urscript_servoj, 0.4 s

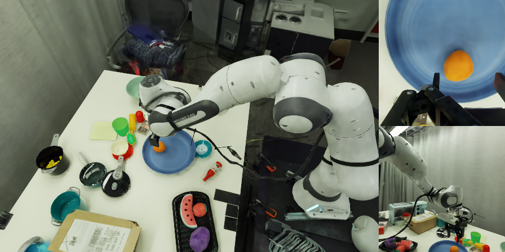R joints 1 32 -7 -98 7 131 -8, 671 -53 104, 0 2 -100, 1 100 2, 72. Camera 403 452 975, 15 -57 -81, -97 -25 0
servoj([0.0244, 0.5636, -0.1271, -1.7146, 0.1211, 2.2936, -0.1474])
rq_move(47)

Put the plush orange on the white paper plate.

servoj([0.0387, 0.6251, -0.1390, -1.6531, 0.1041, 2.2886, -0.0990])
rq_move(46)
